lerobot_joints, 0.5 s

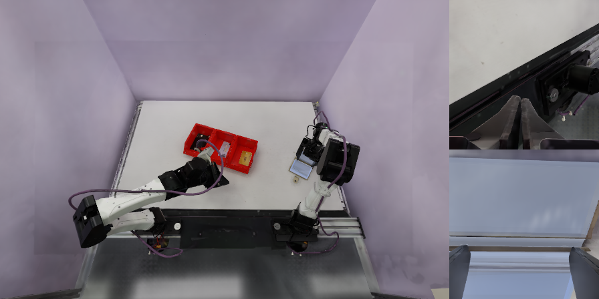R joints -20 112 74 -44 3 11, 330 -420 19, 12 -9 -99, -50 -86 2, 71. L joints -56 61 39 -13 3 -61, 152 6 182, 42 -72 -55, -15 -65 74, 0. Camera -169 13 969, 52 0 -86, 0 -100 0
{"right_j1.pos": -19.7, "right_j2.pos": 112.4, "right_j3.pos": 73.7, "right_j4.pos": -43.8, "right_j5.pos": 2.9, "right_j6.pos": 10.7, "right_grip.pos": 80, "left_j1.pos": -56.2, "left_j2.pos": 60.7, "left_j3.pos": 39.5, "left_j4.pos": -12.8, "left_j5.pos": 3.4, "left_j6.pos": -61.1, "left_grip.pos": 0}

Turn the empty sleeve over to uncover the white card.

{"right_j1.pos": -18.8, "right_j2.pos": 109.3, "right_j3.pos": 70.5, "right_j4.pos": -42.8, "right_j5.pos": 0.3, "right_j6.pos": -1.1, "right_grip.pos": 79, "left_j1.pos": -56.2, "left_j2.pos": 60.7, "left_j3.pos": 39.5, "left_j4.pos": -12.8, "left_j5.pos": 3.4, "left_j6.pos": -61.1, "left_grip.pos": 0}
